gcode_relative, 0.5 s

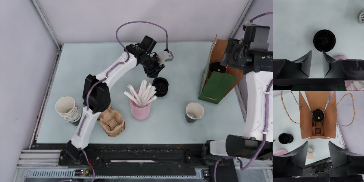R 311 -366 355, 69 -24 -68, -32 -95 0, 60. L 412 -69 141, 14 -60 -78, -97 -24 1, 30. Camera -171 7 957, 50 3 -86, 1 -100 -3

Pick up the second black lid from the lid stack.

T1 G91 G1 X0.0 Y0.0 Z0.0 A0.0 B0.0 C0.0 S59.9
T2 G91 G1 X3.1 Y7.0 Z-11.4 A0.8 B0.6 C0.5 S30.8
